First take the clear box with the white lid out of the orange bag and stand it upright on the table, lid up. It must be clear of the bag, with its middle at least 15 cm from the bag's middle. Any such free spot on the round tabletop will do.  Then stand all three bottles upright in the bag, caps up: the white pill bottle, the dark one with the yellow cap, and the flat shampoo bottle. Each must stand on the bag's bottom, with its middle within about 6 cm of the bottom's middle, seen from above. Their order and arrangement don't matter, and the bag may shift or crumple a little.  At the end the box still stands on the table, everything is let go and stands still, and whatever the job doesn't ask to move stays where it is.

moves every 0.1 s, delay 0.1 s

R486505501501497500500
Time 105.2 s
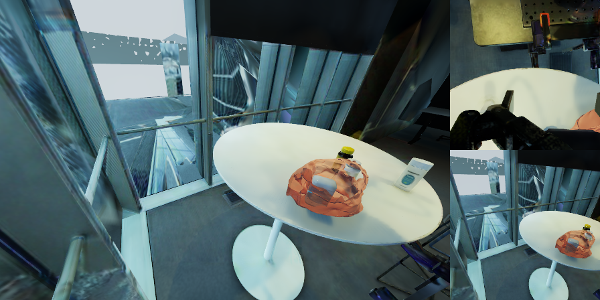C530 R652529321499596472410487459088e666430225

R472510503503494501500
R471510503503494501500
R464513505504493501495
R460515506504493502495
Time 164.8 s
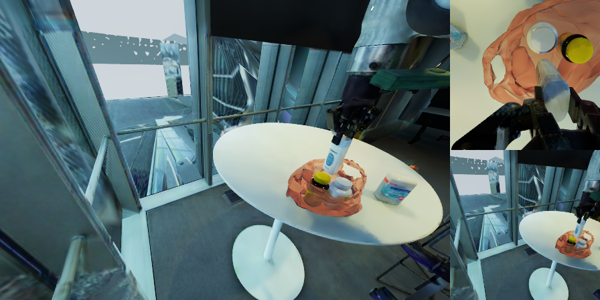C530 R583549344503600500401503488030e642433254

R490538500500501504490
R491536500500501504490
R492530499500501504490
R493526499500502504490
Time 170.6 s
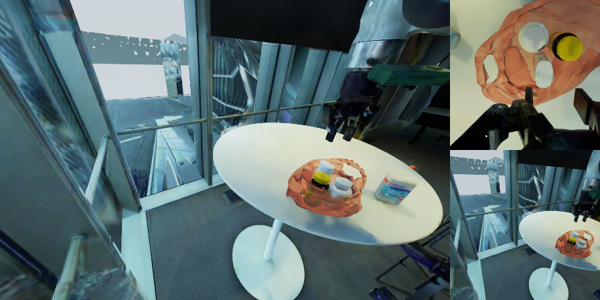C530 R581546345500600499401500490050e643433254

hold
hold
hold
hold
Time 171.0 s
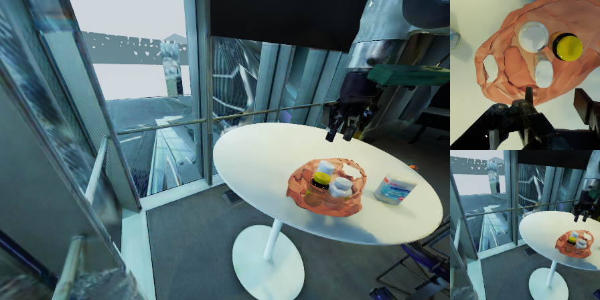C530 R581546345500600499401500490050e643433254

hold
hold
hold
hold
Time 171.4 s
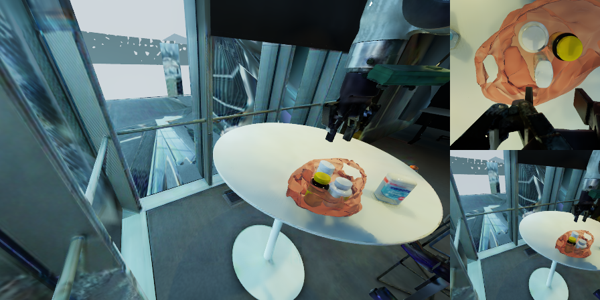C530 R581546345500600499401500490050e643433254

done
